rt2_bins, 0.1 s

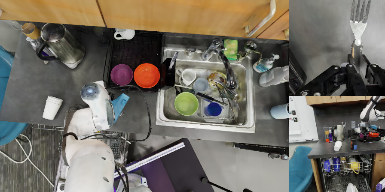R 437 -74 187, -1 1 -100, -60 80 2, 17. Camera 230 -193 1123, 19 -8 -98, -42 -91 0

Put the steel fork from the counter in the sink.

0 114 112 130 128 128 130 255
